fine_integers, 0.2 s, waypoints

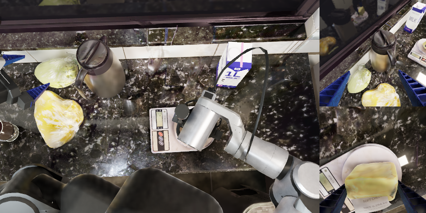R 348 -29 66, 23 0 -97, 5 -100 1, 93. L 246 428 307, 78 -28 -56, -36 -93 -3, 103. Camera 141 8 1063, 21 10 -97, 43 -90 0
34774,-2925,6582,31177,732,3596,9323,24630,42770,30735,26082,-5073,13881,10340

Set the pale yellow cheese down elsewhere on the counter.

35091,-2751,8440,31217,701,3735,8596,24630,42770,30735,26082,-5073,13881,10340
